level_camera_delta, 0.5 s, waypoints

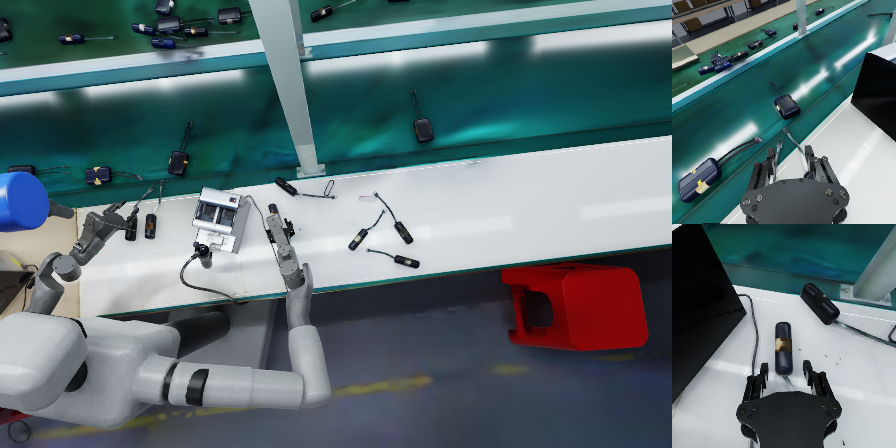R -199 1372 200, -27 67 69, 93 -1 37, 49. L -673 1284 245, 43 42 80, 84 12 -52, 42. Camera 1412, 0 99 15, 100 0 0

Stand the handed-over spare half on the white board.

R494519517500500501451 L500500500500500500501
